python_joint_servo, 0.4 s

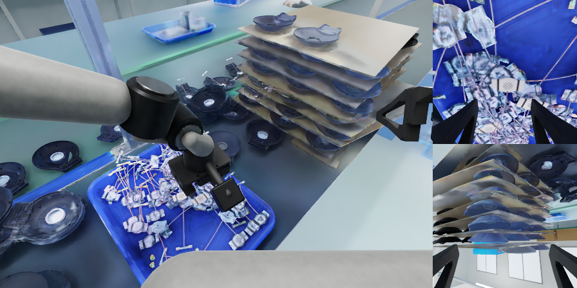R joints 51 72 126 -142 7 -67 -67, 324 -243 262, 77 4 -63, -3 100 4, 89. L joints -95 58 -102 -130 -9 7 -61, 319 89 70, 0 0 -100, -56 83 0, 52. Torso joints 480. Base. Camera 64 60 466, 70 -1 -72, 0 -100 0
right.servo_j([0.892, 1.259, 2.191, -2.480, 0.116, -1.164, -1.173])
right.gripper.move(0.089)
left.servo_j([-1.652, 1.008, -1.773, -2.264, -0.158, 0.127, -1.065])
left.gripper.move(0.052)
torso.move(0.480)
base.move(0.000, 0.000, 0.000)

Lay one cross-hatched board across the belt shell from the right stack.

left.servo_j([-1.623, 0.994, -1.809, -2.241, -0.217, 0.123, -1.032])
left.gripper.move(0.053)
base.move(0.000, 0.000, -0.001)
